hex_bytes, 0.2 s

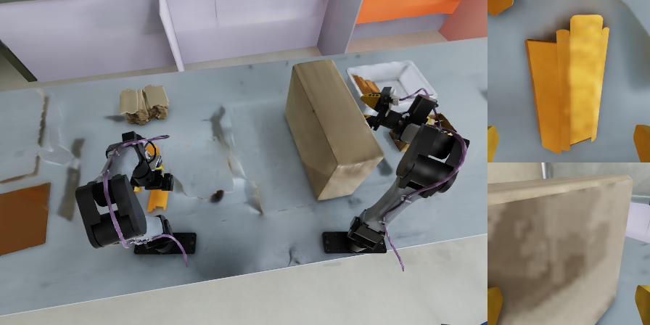R 388 673 603, -82 6 56, 56 3 83, 93. L -328 823 369, 0 100 -1, 100 0 0, 93. Camera 879, -1 87 50, 100 1 0

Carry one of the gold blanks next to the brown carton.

80A7FF7FF8008008000007E27FE8B17FB7F0801000
